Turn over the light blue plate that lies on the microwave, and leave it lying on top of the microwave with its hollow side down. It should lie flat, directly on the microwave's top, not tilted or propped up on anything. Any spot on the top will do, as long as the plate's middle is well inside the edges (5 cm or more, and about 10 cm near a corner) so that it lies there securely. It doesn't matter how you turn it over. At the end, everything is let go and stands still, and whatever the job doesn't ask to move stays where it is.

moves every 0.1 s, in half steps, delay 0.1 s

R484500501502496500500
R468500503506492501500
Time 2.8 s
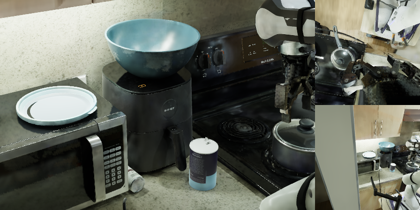C527 R586642512510599493428503431088e596569398

R439500507512484499494
R413502508516478499494
R417504505516480501495
R411506502518480504494
R409506502520480504494
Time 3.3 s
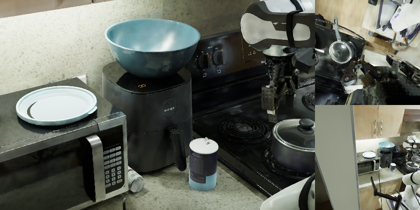C527 R574642514513599500437508423080e596569398

R400506501522478506500
R420504499518484506500
R418504499518482506495
R416504501520480506495
R401504501522478506500
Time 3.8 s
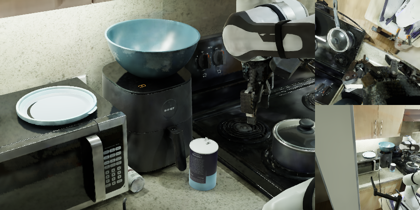C527 R561642515512599511446515417072e598570397

R422506497516484505500
R420506497516484505495
R416506501518482506495
R401504503520478506500
R422504499516484503500
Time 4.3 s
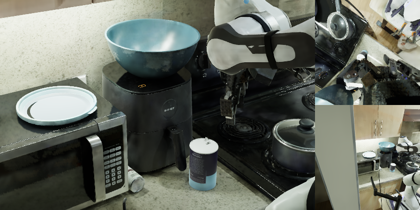C527 R544642516509597523459525412065e599570397

R420506501516482503494
R417506505516480503494
R405508508518478504495
R425508505514482501500
R423508507516482501495
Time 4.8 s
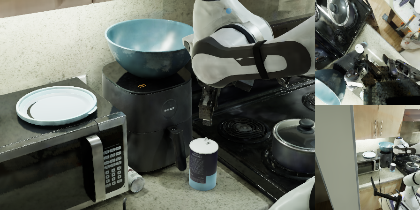C527 R531642516504595531470531410059e599569399

R419506511518480500495
R409504512520478500500
R429506508516484499500
R425506509516482499494
R421504513518480500494
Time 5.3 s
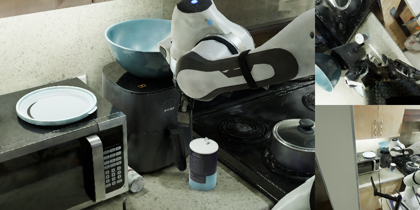C527 R515642517499592540482540410053e596567403

R406502514522478500495
R425502511516484501500
R421502511516482501495
R415498512518480502495
R402496515520478500500
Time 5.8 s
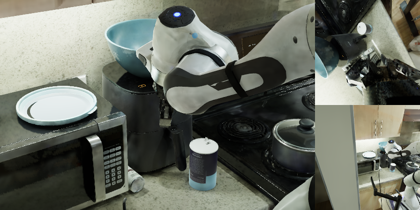C527 R501643518493587549494549413043e591565407

R421498511516482499500
R417498513514482499494
R412498514516480501494
R400496517518478502500
R419498513514482501500
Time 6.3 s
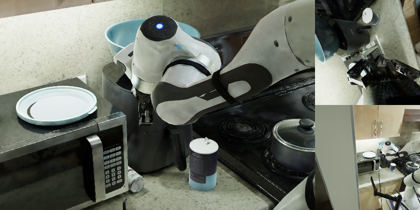C527 R488643519488582555504556417036e586563411

R416500515514482501495
R412498518516480501495
R400496519520478502500
R420498517516484501500
R416500517514482501500
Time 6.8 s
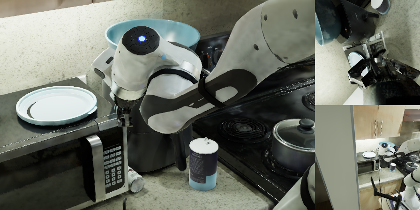C527 R473643520480577561515564424031e579561417

R412498518516480501500
R404496518518478504500
R418498515514482503500
R427500514512484503500
R434498514510486503500
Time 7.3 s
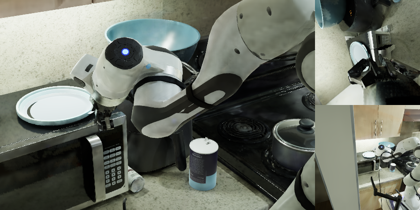C527 R458643521472571565525570434031e571561424

R441496513510488503500
R447496511508490505500
R453496510508490505500
R459496510506492505500
R465496509506492505500
